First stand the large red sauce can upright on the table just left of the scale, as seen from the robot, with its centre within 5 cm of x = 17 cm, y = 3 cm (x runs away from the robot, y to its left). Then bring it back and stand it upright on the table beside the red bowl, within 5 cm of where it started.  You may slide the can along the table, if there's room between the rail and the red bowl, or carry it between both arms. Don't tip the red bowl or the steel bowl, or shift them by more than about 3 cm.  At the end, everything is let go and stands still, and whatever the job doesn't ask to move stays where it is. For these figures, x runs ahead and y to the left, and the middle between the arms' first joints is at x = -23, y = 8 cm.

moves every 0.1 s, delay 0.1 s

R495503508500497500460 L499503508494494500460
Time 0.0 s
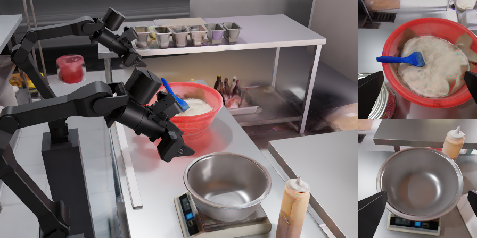C530 R507626437575562523529499404086 L467628580575562523528501404087

R490505516500494500460 L499505516487487501460
R484507525500491499473 L499506522482482500460
R480509532501488498495 L499506522481481500460
R473513542502485496510 L499507523481481500472
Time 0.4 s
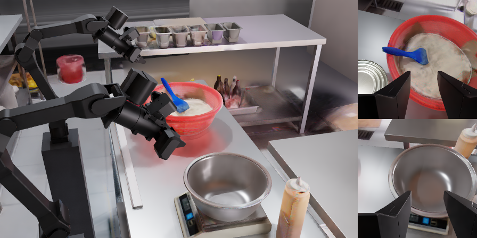C530 R501629446573561532541499409047 L467630588569568525548482414015

R469515549503482494500 L499507524482481500486
R466516555503480494500 L499506524482480499500
R466516554504481494500 L498506523482480499500
R465517555505481494500 L498507523482479499500
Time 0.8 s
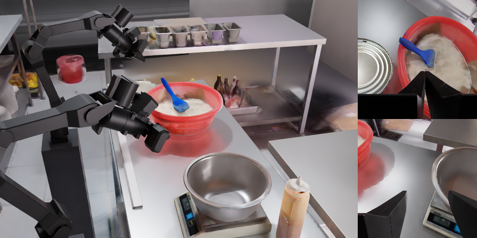C530 R490635464567555550560498420044 L466632597563573525567465435000

R466518555505482494500 L499507523483479499500
R467519554505483495500 L499507523483479500500
R468520555506483495500 L499506524483479499500
R469520555506484496500 L499507524483479499500
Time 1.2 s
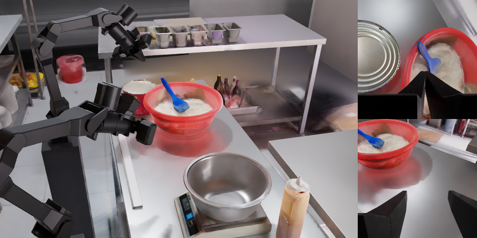C530 R474644489554545571580498440044 L466636608555580525583452471000

R469521555506486496500 L498507523483479499500
R470522555506487496500 L499507523484479499500
R470523555507488497500 L499507523484479499500
R471523554507489497500 L499507523484478499500
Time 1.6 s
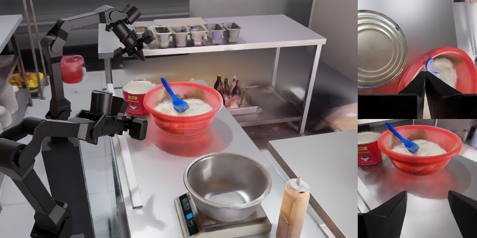C530 R462653511541537583590498456044 L465639617549585521585449508000

R471524555507490498500 L499507523484478500500
R473524556507492498500 L499508523485478500500
R474523556507493498500 L499510522485478500500
R477521558507494498500 L499510522485478499500
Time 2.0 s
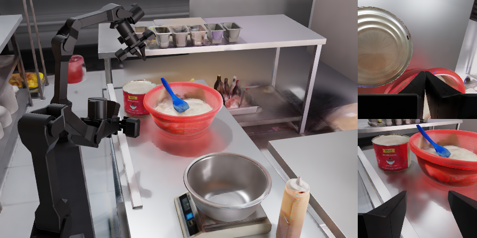C530 R451664533532528591595498467044 L464643627543589517577454545000

R480520560507495499500 L499512522485478500500
R486517562508496499500 L500513521485478500500
R489515563508497499500 L500514520485477500500
R494512561506498499500 L500515518485477500500
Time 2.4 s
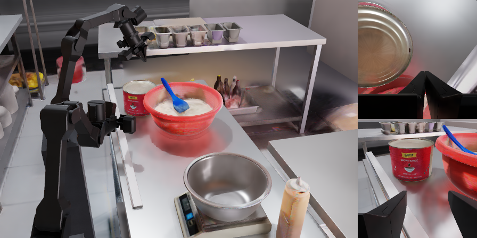C530 R445673558527518595596499473044 L464648635538592511558467575000

R497510558504499499500 L500517518485477501500
R499506549 L500519517485477502500
R501505541 L501520516485478502500
R501503529 L501522514490484501500
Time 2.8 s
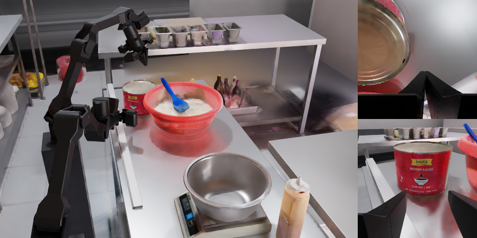C530 R444677578526515595597500474044 L464656642533594503531486594000

R500502521 L501524513495490500500
R501501510 L502521510499496500500
R500499504 L502518507
L501508503
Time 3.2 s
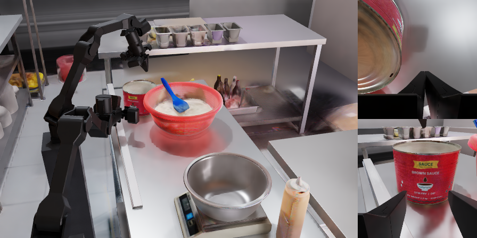C530 R444678583526516595596500474044 L464665646532595502522491597000

L500503501
hold
hold
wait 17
R499500499500499500460 L500499500504512500540
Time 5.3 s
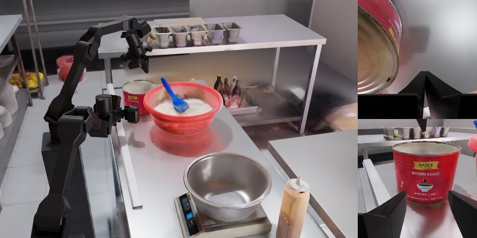C530 R444678583526515595596500474044 L464666646532595502522491597000

R500500499500499500460 L500500500509524501540
R499501500500500500471 L500500500515542502540
R500499500500500500493 L499501500519552503530
L500501500521557503512
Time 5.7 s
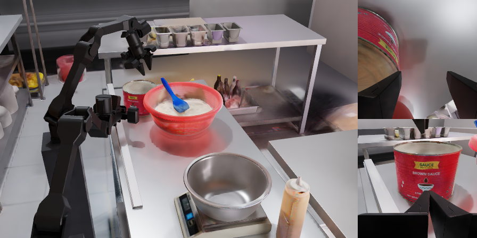C530 R444678583526515595597500474000 L464665646532595502559478578051

L499502500521557503505
L500500499521557503500
L500500499521557503500
L500500499520557503500
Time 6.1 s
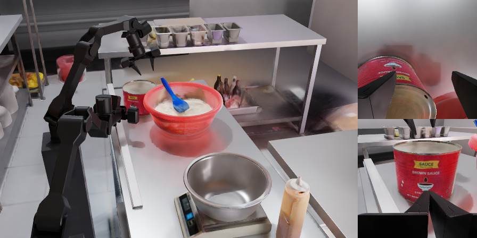C530 R444678583526515595597500474000 L464665645532595503595469494059

L499501499520557504500
L499501500520557504500
L499501500520557504500
L501500499520558503500
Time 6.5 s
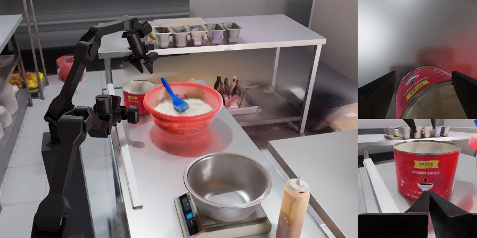C530 R444678583526516595597500474000 L464666645531595504566481428059

L500501499519558504500
L499501499519557505500
L500500499520558504500
L500501499519558504500
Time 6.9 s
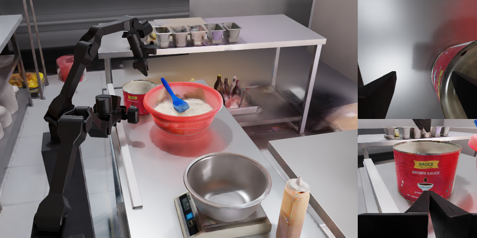C530 R444678583526515595597500474000 L463666644530595504492506401059

L499500500519557505500
L499500500519557505500
L499500500519558505500
L500501499518558505500
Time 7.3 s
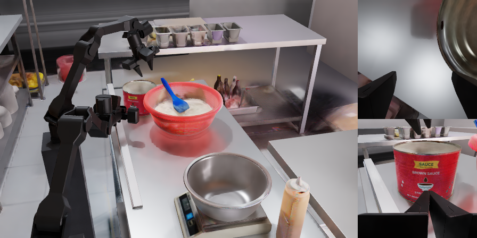C530 R444678583526515595597500474000 L463666644528596504417526451059

L500501499518558505500
L500503499514546504500
L500506500511534503500
R503500503500503500500 L500515500502517502500
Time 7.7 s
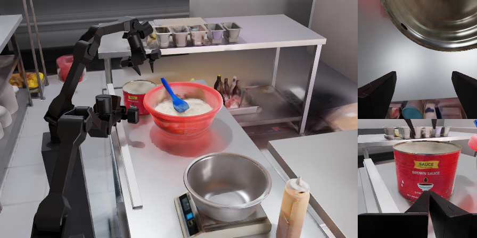C530 R444678583526515595597500474000 L463667645527596505405525517059

R504499506500505500500 L500522501495507502500
R505500507500507500500 L501527500491502502500
R505500507500507500500 L501528500492502502500
R506500508500508500500 L501523500494502502500
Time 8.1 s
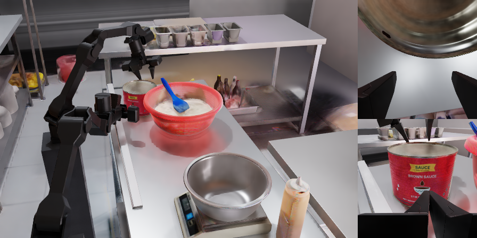C530 R446678586533515593594499467000 L463677645524597495406525523059

R505499508500508500500 L500518500495501502500
R505498508500506500500 L499509495495501501500
R505499507500504500500 L499505490495502501500
R504500507 L498503488495501501500
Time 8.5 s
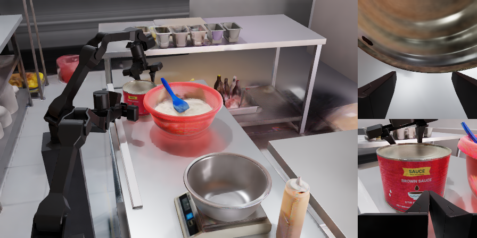C530 R448677588540515590591499459000 L462682644522597489406524522059

R504500507 L496502489496499501500
R503501504 L494501489497497501500
L493501488497497501500
L492501488497496501500
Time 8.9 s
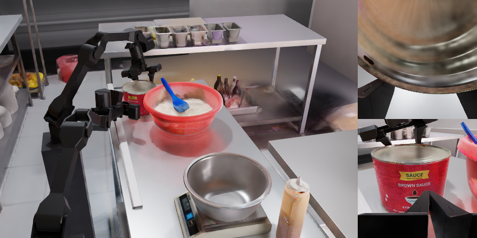C530 R449677590542515590591499458000 L461682639522596485405525519059

L492501488496496501500
L493500489496496500500
L493500489496496500500
L494501490497497500500
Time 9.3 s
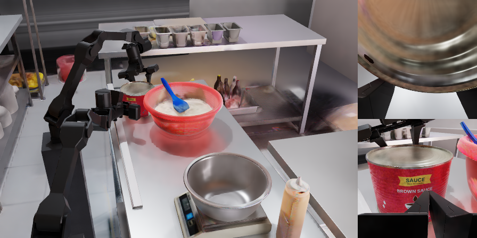C530 R449678590542515590591499458000 L457682635522596482404525513059

L495501492498497500500
L497500494
L498501495498499501500
L499501497
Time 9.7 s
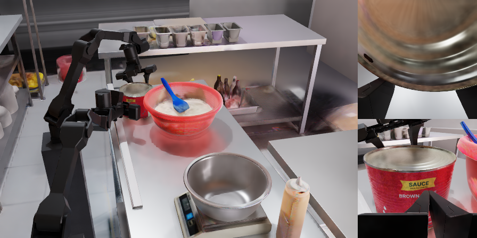C530 R449678590542515590591499458000 L456682634523596482404525510060

hold
hold
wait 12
R499500501500500500540 L503500501
R499500501500500500540 L505499502500501499500
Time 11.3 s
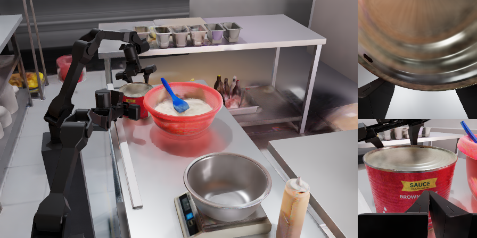C530 R449678590542515590591499458008 L456682633522596480404524510060

R500501501500499500540 L506499501501504499500
R499501502500498500530 L507498501502506498500
R498501505500497500512 L507498500503508497500
R497500507500496500506 L507498500503509497500
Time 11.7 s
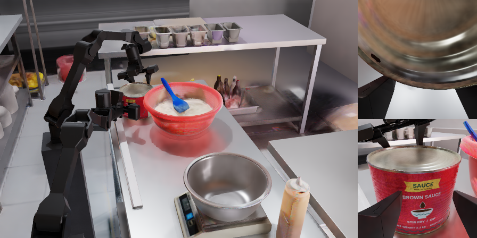C530 R449678591540515590592499460058 L458681633523595480405526515060

R497499507500496500500 L506499499502509497500
R496500507500495500500 L507499499502508497500
R497500507500497500500 L504499499502505498500
R497500506 L503499500502504499500
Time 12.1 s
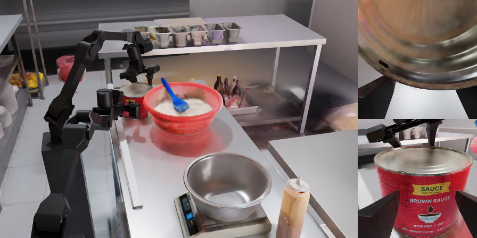C530 R447678594534515593594500465059 L461681632524595479408529526060

R499499504
R499498503
hold
hold
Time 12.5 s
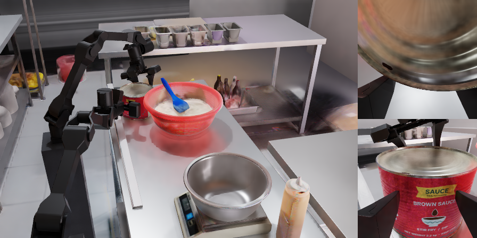C530 R447678595534515593594500466059 L462681632524595480409530529060

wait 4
R501500500
R501501501 L499500498
R502501502 L499499497
R501500504 L498499496
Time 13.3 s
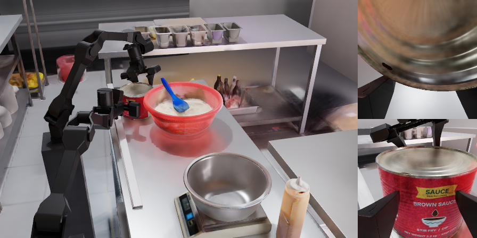C530 R447678596534515593594500465059 L461681632525595480409530529060

R502500504 L498500495
R501498504 L498500494
R501499503 L498500493
R501500502 L499500492
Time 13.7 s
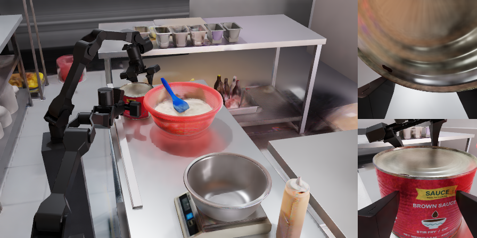C530 R448678597535516592594499465060 L461681633525595483409529529060

L500500492
L499501492
L499500492
L500501492
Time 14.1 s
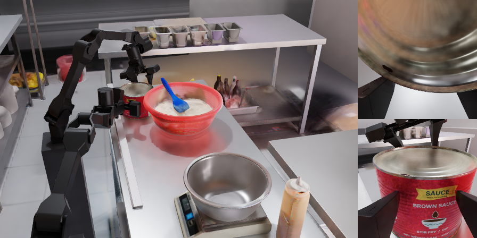C530 R448678597535516592594499465060 L461681633526595484409529528060

R502500500 L500500492
L500500492
L500500492
L500500492
L500500492
L500500493
L500501492
L500500492
R502500500 L500501492
L500500493
R502500500 L500500492
L501499492
R502500500 L500500492
L500501492
R502500500 L500501492
L500500492
L499501492
R502499501 L500501492
L500500493
R502500500 L500501492
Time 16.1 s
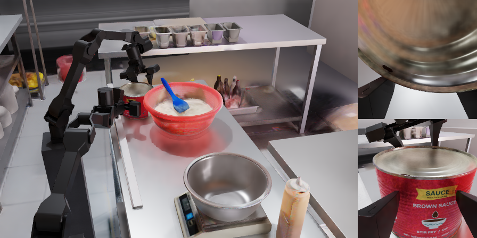C530 R447678597535516592594499465060 L461681633526595484409529528060

L500500492
L500500492
L500500492
R502500500 L500500492
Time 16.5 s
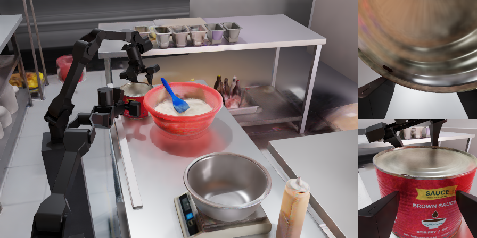C530 R447678597535516592594499465060 L461681633526595484409529528060

R501500501500499500496 L500500492
R502500501500499500496 L500500492
L499501492
R502495500 L500501493
R502499499 L500501493
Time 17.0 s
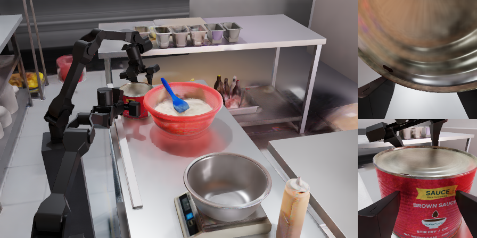C530 R447678597534516593594499465057 L460681633526595484409529529060

R501501499 L501500491
R502499502 L500500491
R503500503 L499501491
R502499502 L500500492
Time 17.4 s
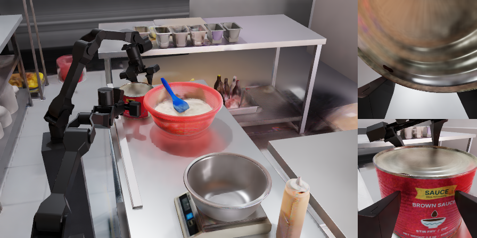C530 R447678597534516593594499465057 L461681634526595485409529529060

R502499500 L500501491497501500500
R502499499 L500501491497501500500
R502499499 L500500492497501501500
R502498500 L501499491497501501500
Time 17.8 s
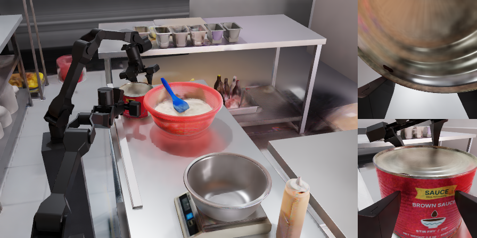C530 R447678597534516593594499466057 L460681633526595485409529528060

R502497501 L500499492497501500500
R502495501 L500499492
R501495500 L500498492
R502494500 L499498492
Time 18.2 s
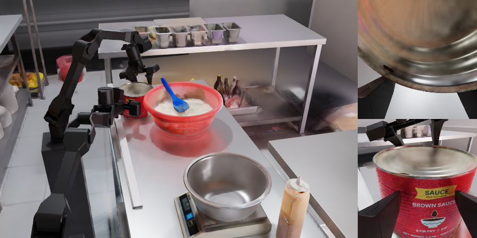C530 R447678597534517593594499466057 L460681633526595485409529529060

R502493501 L499498492
R502493501 L500497492
R501491501 L501497493
R503491500 L501497493
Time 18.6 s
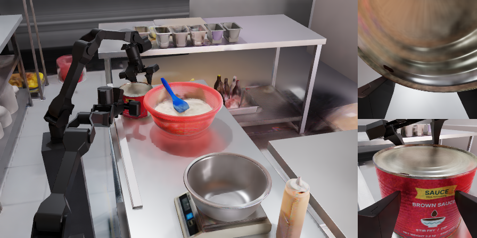C530 R447678597534518592594499466057 L460680634525595484409529529060

R503490501 L501497492
R502491501 L501496492
R502488501 L501496492
R502491501 L501497492
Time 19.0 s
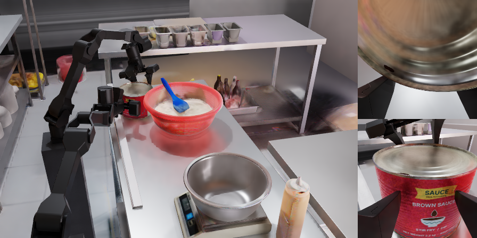C530 R447678597534519592594499466057 L460680634525595484409529529060

R503491501 L501497492
R502490501 L501497492
R502491501 L501498492
R503491501 L501498492
R502490501 L501497492
R503491501 L501498492
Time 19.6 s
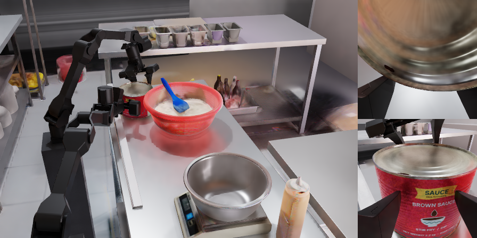C530 R447678598534519592594498466057 L460680634525595484409529529060

R502491501 L501497492
R503490501 L502498491
R503491501 L501498492
R502491501 L501497492
R503490501 L501498492
R502490501 L501497492
R503491500 L501497492
R503490500 L501497492
R502491501 L501498492
R502491501 L501498492
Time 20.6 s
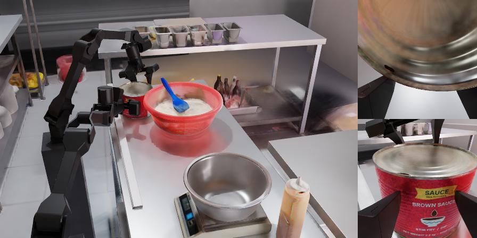C530 R447678598534519592594498466057 L460680634525596484409529529060

R502490501 L501498492
R502491501 L501498492
R502490501503500500500 L501497492
R503490501503500500500 L501497492
R502487501504500500500 L501498492
R502486501505500499500 L502497492
